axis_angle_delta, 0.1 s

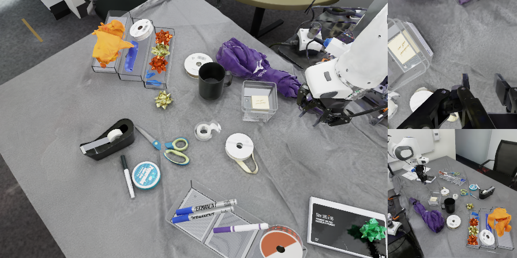R 431 -13 142, -1 -10 -100, -17 98 -9, 38. Camera 902 52 777, -31 -34 -89, -74 67 0

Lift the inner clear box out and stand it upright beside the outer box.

position: -0.7 -4.4 0.3; rotation: 0.01 -0.11 0.99 12.7; gripper: 3.2
